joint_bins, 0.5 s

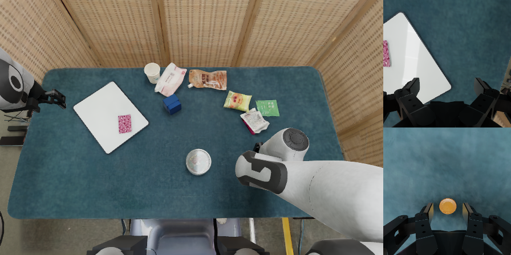R joints -1 7 -8 -158 4 165 22, 382 -316 34, 0 0 -100, -98 -18 0, 46. L joints 13 14 9 -115 -2 128 149, 548 477 189, -2 0 -100, -17 99 1, 85. Camera 212 -34 882, 36 -1 -93, 1 -100 1

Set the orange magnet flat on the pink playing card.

127 135 131 128 132 135 126 138 127 128 128 128 128 128 128 255
